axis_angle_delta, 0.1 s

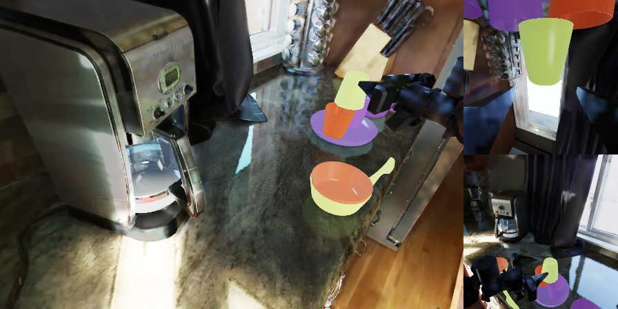R 350 -169 172, 94 -33 0, 33 94 2, 83. Camera 188 545 427, 52 -60 -60, -75 -66 2

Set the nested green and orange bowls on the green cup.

position: -0.7 0.2 0.7; rotation: -0.86 -0.43 0.28 0.3; gripper: 8.3
